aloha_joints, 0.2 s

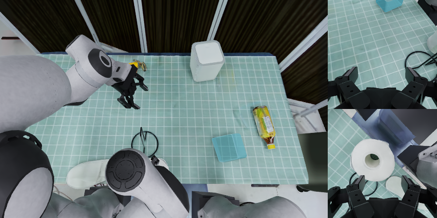R joints 35 -37 34 -160 25 125 136, 132 68 216, 0 1 -100, -73 68 1, 66. L joints -18 3 15 -137 -44 121 88, 441 109 169, -17 -58 -80, -96 28 0, 85. Camera 122 0 862, 37 2 -93, 6 -100 1
[-0.313, 0.055, 0.267, -2.385, -0.766, 2.104, 1.536, 1.00, 0.612, -0.653, 0.591, -2.788, 0.436, 2.186, 2.371, 0.78]

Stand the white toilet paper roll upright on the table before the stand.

[-0.313, 0.055, 0.267, -2.385, -0.766, 2.104, 1.536, 1.00, 0.627, -0.703, 0.569, -2.794, 0.423, 2.135, 2.351, 0.78]
